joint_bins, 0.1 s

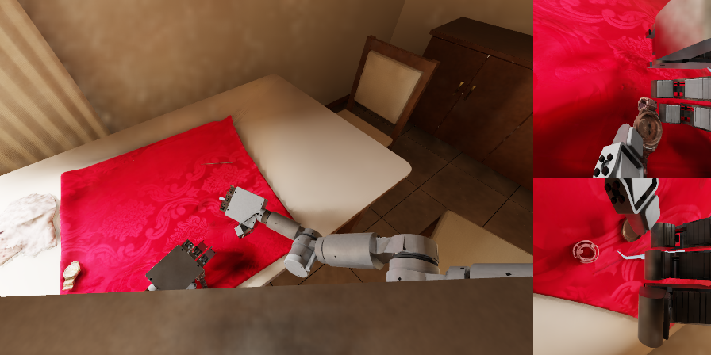R joints -71 123 -156 8 19 41 139, 468 87 31, 34 -4 -94, -81 -52 -27, 0, tips -61 -85 118, -59 -91 114, -31 -92 93, -6 -90 64. L joints -44 -104 -107 101 -106 -63 -28, 277 223 23, 10 13 -99, 97 -25 6, 30, tips -56 89 122, -63 132 123, -33 140 122, -11 105 32. Torso joints 86. Base. Camera 55 3 743, 62 -1 -78, -3 -100 -2

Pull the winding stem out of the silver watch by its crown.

128 128 128 128 128 128 129 0 128 128 128 128 128 128 128 128 128 128 128 128 129 128 128 130 129 128 127 56 128 128 128 128 128 128 128 128 128 128 128 128 127 128 128 128
